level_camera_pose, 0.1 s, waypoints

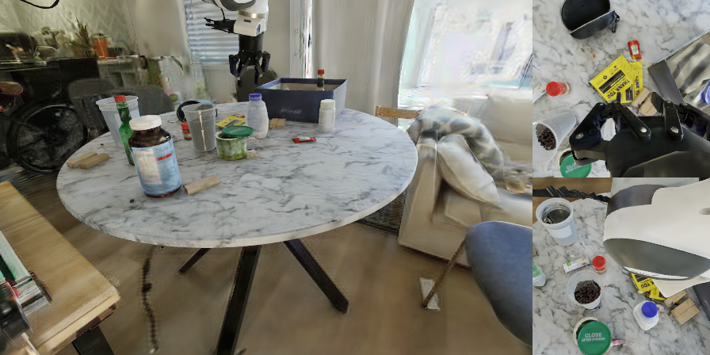R -67 133 941, -15 95 27, 85 -2 53, 62. Camera 284, -2 47 88, 100 4 0
R483533485485595527585498553062

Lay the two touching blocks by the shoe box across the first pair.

R504545483503597525600498495062
